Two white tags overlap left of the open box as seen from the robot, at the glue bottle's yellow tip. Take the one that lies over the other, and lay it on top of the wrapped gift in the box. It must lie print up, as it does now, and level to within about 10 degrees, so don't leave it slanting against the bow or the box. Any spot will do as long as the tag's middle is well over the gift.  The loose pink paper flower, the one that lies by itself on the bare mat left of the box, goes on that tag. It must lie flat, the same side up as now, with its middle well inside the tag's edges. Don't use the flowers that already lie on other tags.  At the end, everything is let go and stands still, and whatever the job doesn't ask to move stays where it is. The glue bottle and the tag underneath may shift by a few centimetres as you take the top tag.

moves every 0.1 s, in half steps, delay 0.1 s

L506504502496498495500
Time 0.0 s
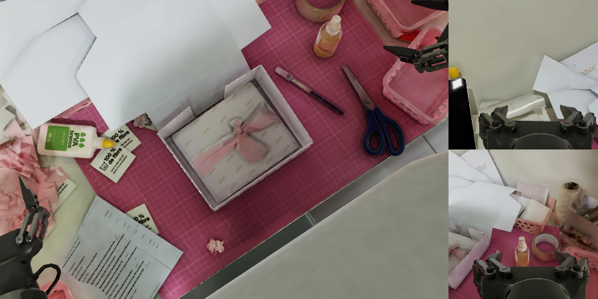C578 R565719346433561541553501585090e608696226 L414719281460527588591498542089e482694137

L511506505492498490500
L521502512490498486500e474510506
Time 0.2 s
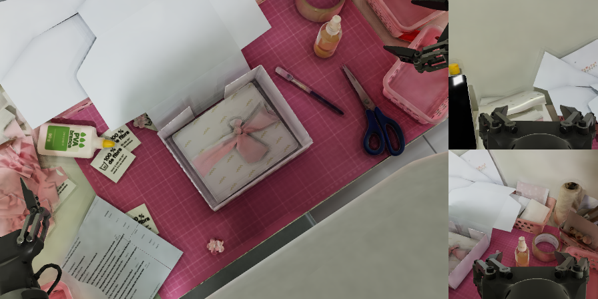C578 R565719346433561541553501585090e608696226 L415720281460532586590496543089e482695137

L524502514485496483500e465514512
L535506517482498480493
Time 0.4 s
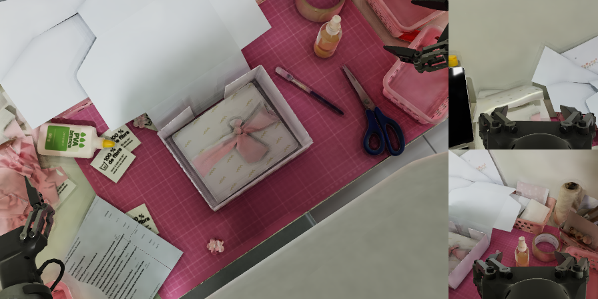C578 R565719346433561541553501585090e608696226 L416722281461538584589494545089e480696138

L537504520480496479493
L539510522476494474495e312502516
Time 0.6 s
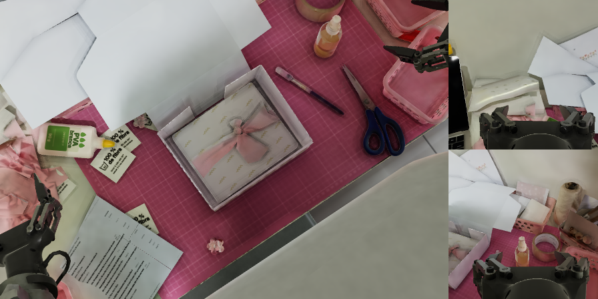C578 R565719346433561541553501585090e608696226 L419723282463547580588490547086e476698141

L542510524474496475500e242480529
L549528517465496473500e252480572
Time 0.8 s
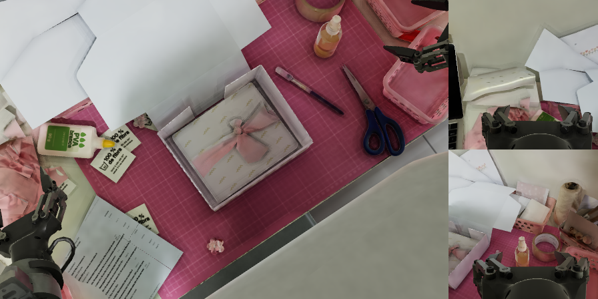C578 R565719346433561541553501585090e608696226 L423724285466557575584484551083e456699144

L556536517459496472500e307494615
L555542516454492471488e373516643
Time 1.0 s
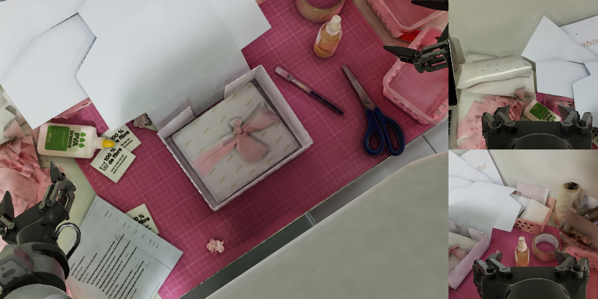C578 R565719346433561541553501585090e608696226 L427726287469566569582482554083e442698150

L552542519453490473488e435534655
L548536526459490475491e359458660
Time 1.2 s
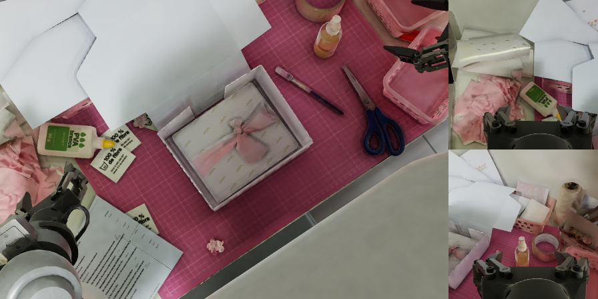C578 R565719346433561541553501585090e608696226 L433731287475579556578483560077e429699163

L546536529465488476500
L517542514462486488500
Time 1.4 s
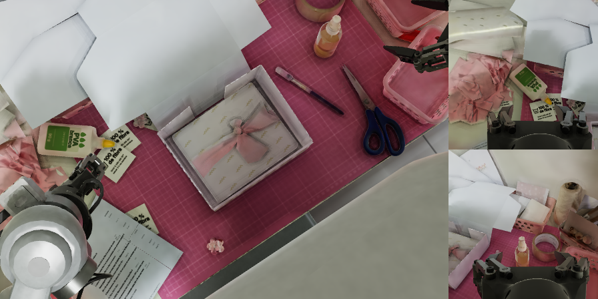C578 R565719346433561541553501585090e608696226 L441736290485590540572482567072e412691184

L523544516465486488500e403384645
L518542517466486489500
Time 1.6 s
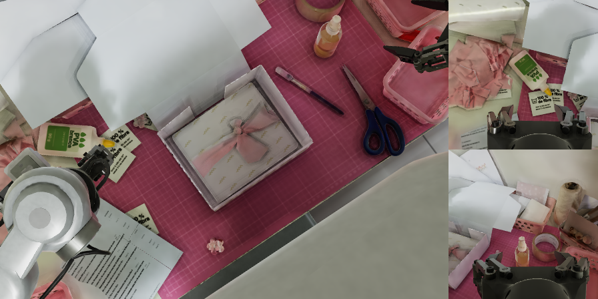C578 R565719346433561541553501585090e608696226 L444741291488596527567488573071e400679198

L524542519470486487500
L520536516474486489500
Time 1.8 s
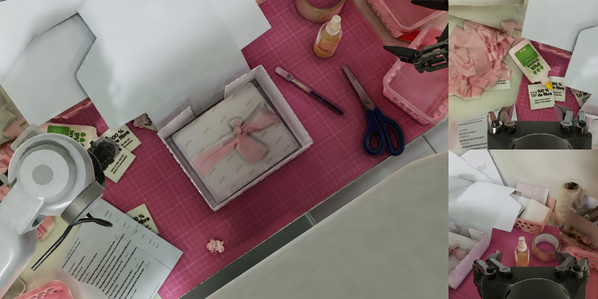C578 R565719346433561541553501585090e608696226 L447744292492598518564491576071e398675206

L516534511476486489500e502474567
L512526511481490492500
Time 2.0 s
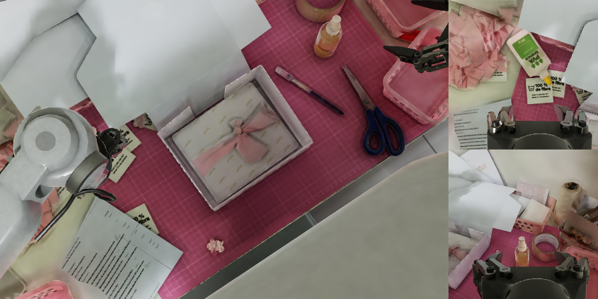C578 R565719346433561541553501585090e608696226 L450747293496600509560495580071e398673213

L508522510486492495500
L505512506492496497500e500486524
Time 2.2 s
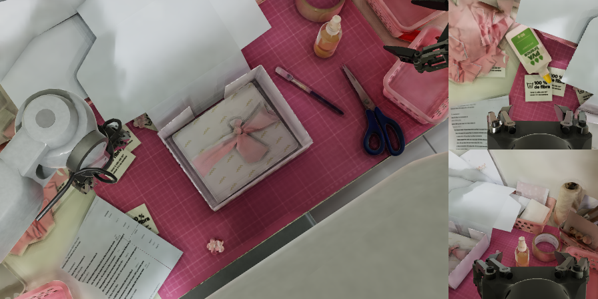C578 R565719346433561541553501585090e608696226 L452750295499600502557499582071e399671219

L499504502e494482513
L494500501
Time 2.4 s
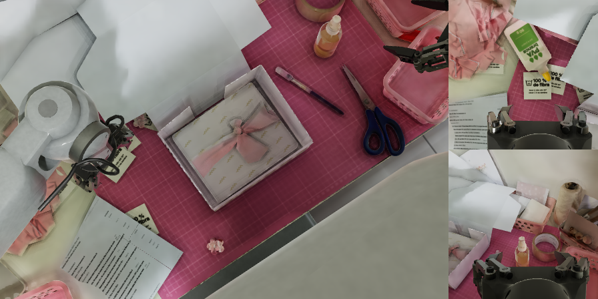C578 R565719346433561541553501585090e608696226 L452751295499600501557500582071e399670220

hold
hold
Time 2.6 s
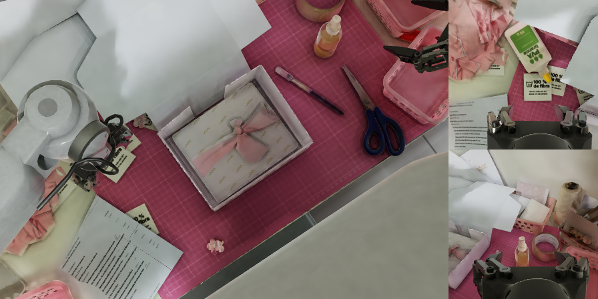C578 R565719346433561541553501585090e608696226 L452751295499600500557500582071e399670220

hold
L503518507
L507536515
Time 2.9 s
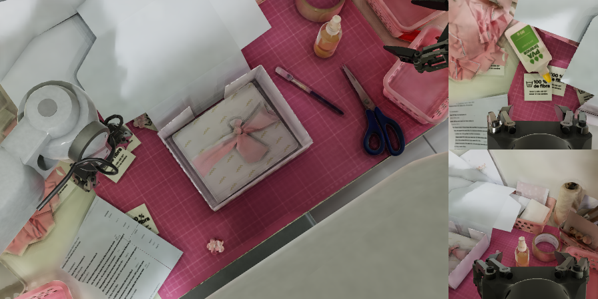C578 R565719346433561541553501585090e608696226 L452751295499600501557500583071e399670221

L509560511
L508572506e511506520
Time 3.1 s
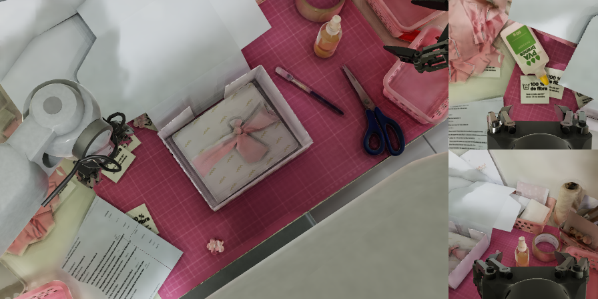C578 R565719346433561541553501585090e608696226 L452755297499600501556499583071e400671222

L504564501e506498516
L497546501
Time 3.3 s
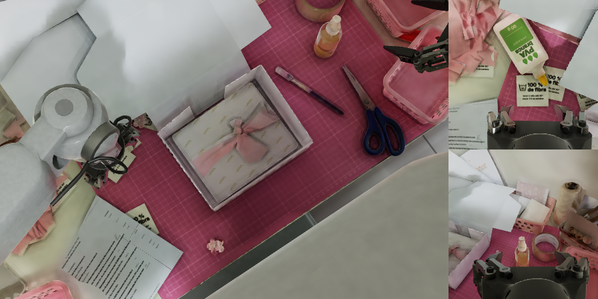C578 R565719346433561541553501585090e608696226 L454763297500600501557500582071e401672223

L496526502
L501518498
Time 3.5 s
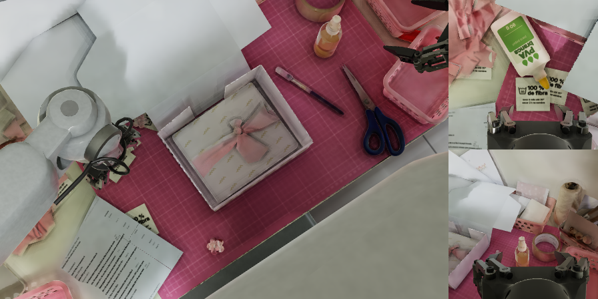C578 R565719346433561541553501585090e608696226 L453767298499600501556500583071e402672224

L503510499500500500494
L504506498500500500494e496488509
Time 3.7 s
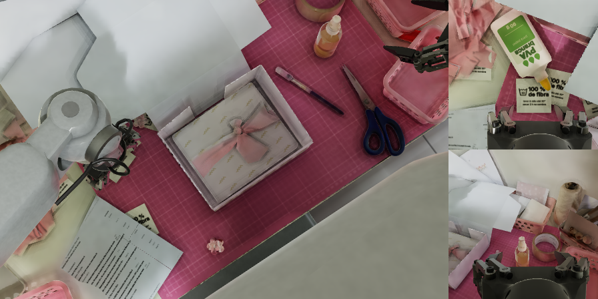C578 R565719346433561541553501585090e608696226 L453768298499600501556500583070e402672224

L503504499500500500488e496488509
L499500502500502500488
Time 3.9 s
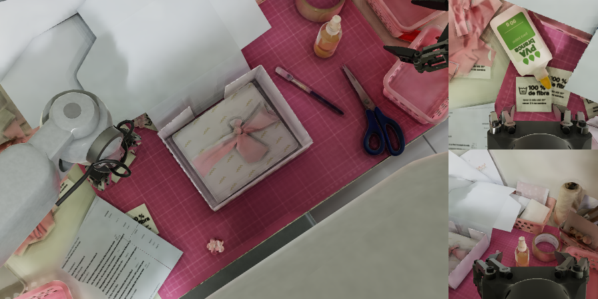C578 R565719346433561541553501585090e608696226 L453768297499600500556500583065e401672225

L502500501500500500488
L502500501500500500493
